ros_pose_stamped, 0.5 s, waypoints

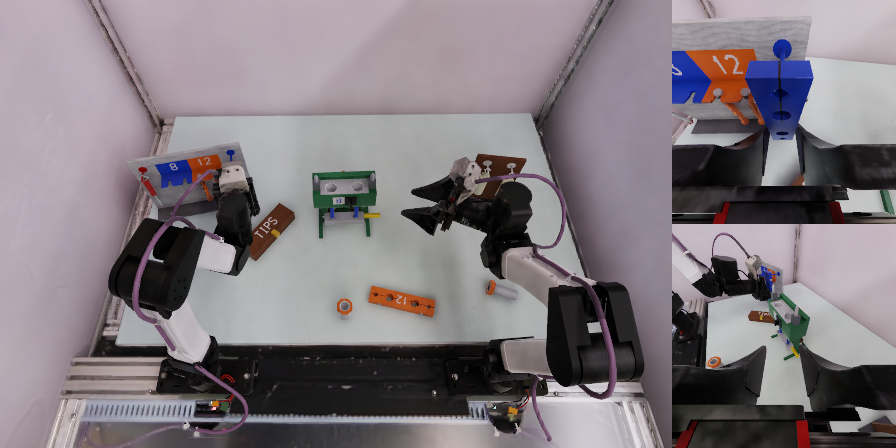R 314 -131 219, 43 90 -1, 90 -43 0, 53. L 423 273 103, 96 21 -20, 21 -98 -2, 38. Camera -179 16 960, 51 2 -86, 1 -100 -1
right_pose: {position: {x: 0.3145, y: -0.1307, z: 0.2188}, orientation: {x: -0.599, y: -0.380, z: -0.597, w: 0.375}}
right_gripper: {position: 0.0528}
left_pose: {position: {x: 0.4232, y: 0.2733, z: 0.1029}, orientation: {x: -0.770, y: -0.076, z: -0.629, w: 0.074}}
left_gripper: {position: 0.0378}

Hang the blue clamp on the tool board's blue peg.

right_gripper: {position: 0.0527}
left_pose: {position: {x: 0.4259, y: 0.2729, z: 0.1030}, orientation: {x: -0.770, y: -0.082, z: -0.628, w: 0.072}}
left_gripper: {position: 0.0000}
